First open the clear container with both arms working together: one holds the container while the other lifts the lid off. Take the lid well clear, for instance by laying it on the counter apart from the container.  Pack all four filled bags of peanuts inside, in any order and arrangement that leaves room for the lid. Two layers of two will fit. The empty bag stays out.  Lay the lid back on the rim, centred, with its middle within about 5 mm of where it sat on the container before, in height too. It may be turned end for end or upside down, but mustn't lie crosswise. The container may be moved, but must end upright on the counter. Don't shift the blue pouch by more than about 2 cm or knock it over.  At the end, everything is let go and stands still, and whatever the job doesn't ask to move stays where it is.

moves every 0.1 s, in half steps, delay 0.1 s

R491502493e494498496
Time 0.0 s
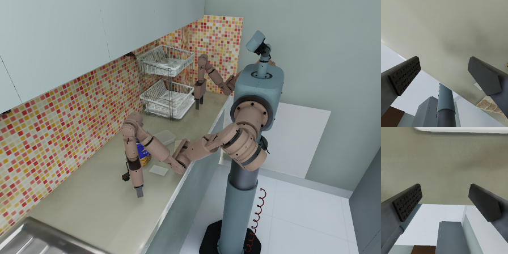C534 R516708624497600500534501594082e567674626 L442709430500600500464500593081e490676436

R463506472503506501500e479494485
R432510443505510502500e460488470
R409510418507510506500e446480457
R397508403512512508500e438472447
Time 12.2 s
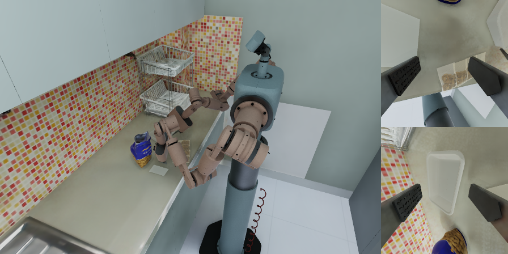C534 R465717565448576539561565455082e554680579 L466722504503589545513455588081e504692429

L502504587524492490500e503502497
L503504594525490488500e503502497
L504502597527488487500e503504497
L501498596531486486500e505504496
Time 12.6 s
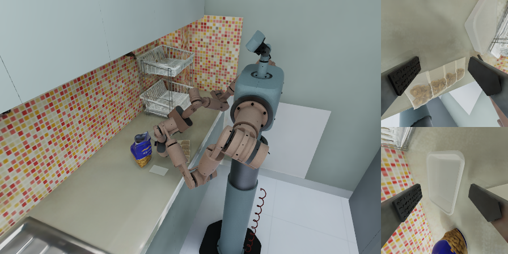C534 R465717565448576539561565455082e554680579 L466722522505579561503439579081e504692429

L501496594530484484500e505504496
L498496587529482482500e503504497
L493496580529482480500e503504497
L489496569527480481500e503502497
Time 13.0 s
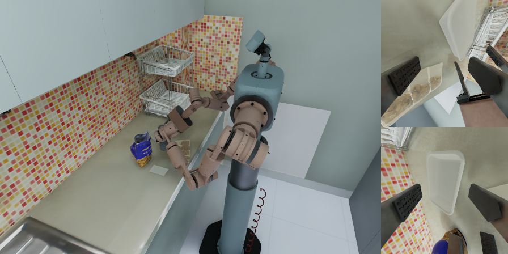C534 R465717565448576539561565455082e554680579 L466721542505563578485424563081e505693428

L484496558525480482500e503504497
L482498548523482482500e503502497
L481500538519482484500e501502497
L482500526515484488500e502502499
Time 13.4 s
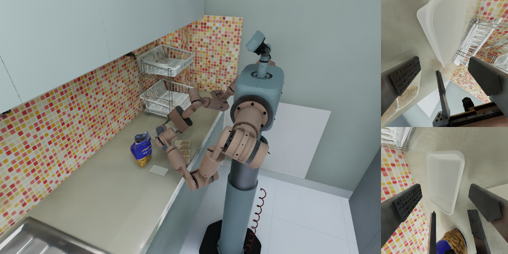C534 R465717565448576539561565455082e554680579 L462720554500548588467417545081e506693427

L487500516510490492500e502502499
L491500510507494495500e500500500
L495500504e500500500
hold
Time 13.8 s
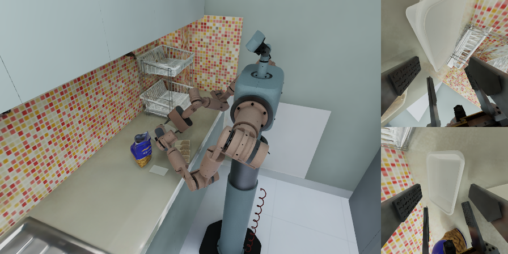C534 R465717565448576539561565455082e554680579 L460720557496542591460416537081e506694427

hold
hold
hold
R499508498500502500476 L499502503
R499516496500504500476 L497504503
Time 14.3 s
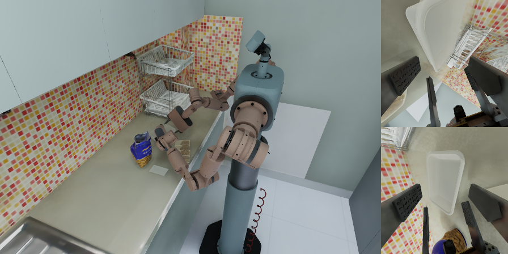C534 R465717565447576539561565455075e554680579 L460720557496542591459416537081e506694427

R499518496500504500490 L495504504e473492487
R499514496500504500500 L496504506e466490484
R499514498500504500500e511510474 L494506502
R499512498500504500500e512512471 L494504502
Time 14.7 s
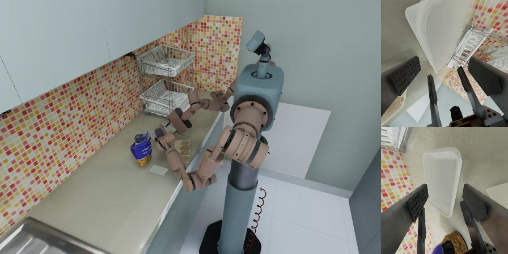C534 R465720564448576540559565453059e554681577 L459721558496542591459416537081e502692425

R503514497 L496502501
R500512496500504500500 L497502503e477490492
R499510498 L497502503e474488489
R499508498 L496502500
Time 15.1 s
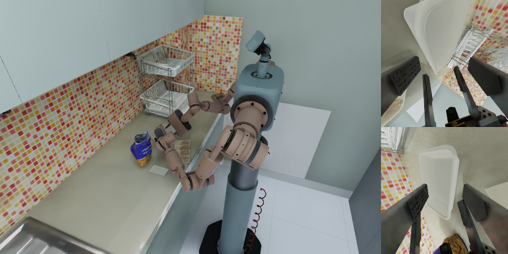C534 R465723564450576541558565451059e556683573 L459722559496541591459417536081e500691424

R499508498500502500500 L496502501
R499506498e506504478
R499506498e508506477 L499502503e483492494
R501508497499504498500 Le479490491
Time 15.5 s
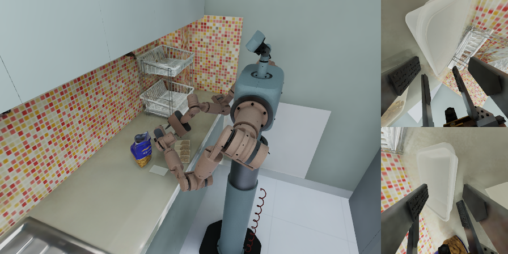C534 R464724563450576542557565451059e557683571 L458723559496542591459417537081e498691423

R499506498 L497502499
R499504498 L496502500
hold
R498504501 L499500503
